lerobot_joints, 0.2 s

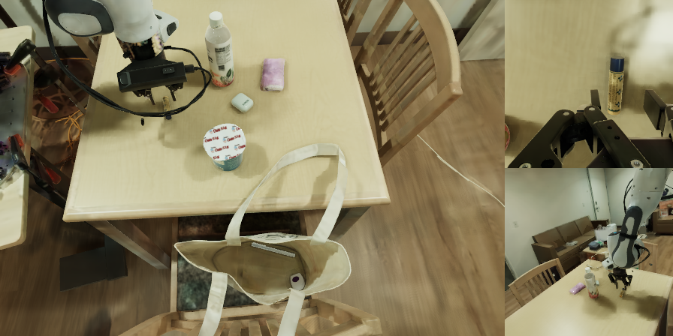R joints -3 26 -4 -138 7 164 -101, 480 -69 48, 0 0 -100, -100 2 0, 48. Camera 558 -645 707, 12 44 -89, 96 -26 0
{"j1.pos": -2.8, "j2.pos": 25.7, "j3.pos": -4.2, "j4.pos": -137.9, "j5.pos": 6.9, "j6.pos": 163.7, "j7.pos": -101.0, "grip.pos": 54}

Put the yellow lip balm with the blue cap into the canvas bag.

{"j1.pos": -3.4, "j2.pos": 28.5, "j3.pos": -3.5, "j4.pos": -136.9, "j5.pos": 7.2, "j6.pos": 165.5, "j7.pos": -101.3, "grip.pos": 55}
